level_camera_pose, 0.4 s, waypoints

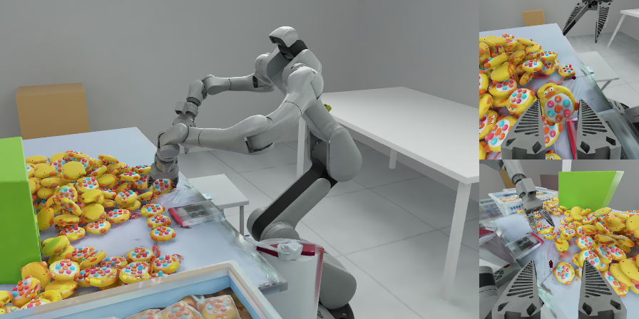R -292 685 2009, -29 64 -71, -93 0 37, 117. L -310 750 1769, -21 73 65, 97 5 25, 95. Base. Camera 862, 0 34 94, 100 0 0
R427671752471564429407500537117 L423687692479573565597505525095 B500500500

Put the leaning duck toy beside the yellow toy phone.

R427671752471564429407500537118 L432687656491588546599505510088
